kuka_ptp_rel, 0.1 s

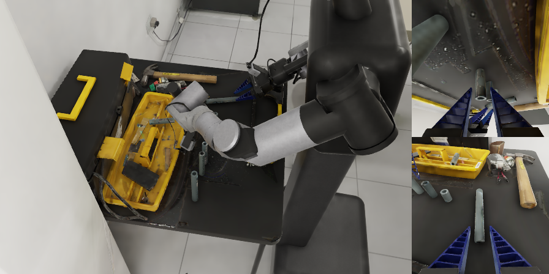R joints 27 -38 14 -94 27 -13 -40, 264 -303 28, 82 28 -50, 32 -95 0, 38. L joints -57 11 -51 -54 69 69 -16, 333 -82 47, -16 -36 -92, 91 -42 1, 36. Camera 190 763 1080, 11 -62 -78, -98 -19 1

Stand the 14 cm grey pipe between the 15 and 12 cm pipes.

R: PTP_REL {A1 -0.76, A2 1.52, A3 -0.25, A4 1.81, A5 0.12, A6 -0.76, A7 -0.91}
R: GRIP(38.5)
L: PTP_REL {A1 0.27, A2 2.57, A3 0.47, A4 -4.84, A5 0.32, A6 2.03, A7 -2.34}
L: GRIP(38.1)
